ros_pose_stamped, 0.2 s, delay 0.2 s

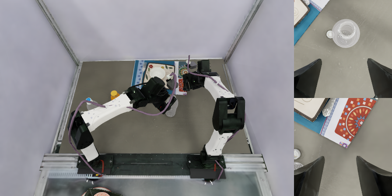R 431 -248 102, 50 30 -81, 36 -92 -12, 60. L 270 -82 207, 40 -60 -69, -83 -56 2, 86. Camera -141 -25 964, 50 4 -87, 1 -100 -4
right_pose: {position: {x: 0.4313, y: -0.2482, z: 0.1018}, orientation: {x: -0.938, y: -0.159, z: -0.288, w: 0.112}}
right_gripper: {position: 0.0596}
left_pose: {position: {x: 0.2701, y: -0.0816, z: 0.2071}, orientation: {x: 0.815, y: -0.426, z: 0.343, w: 0.192}}
left_gripper: {position: 0.0863}

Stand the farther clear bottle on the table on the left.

right_pose: {position: {x: 0.4361, y: -0.2444, z: 0.0997}, orientation: {x: -0.933, y: -0.163, z: -0.296, w: 0.120}}
right_gripper: {position: 0.0609}
left_pose: {position: {x: 0.2746, y: -0.0872, z: 0.2108}, orientation: {x: 0.812, y: -0.425, z: 0.354, w: 0.185}}
left_gripper: {position: 0.0861}
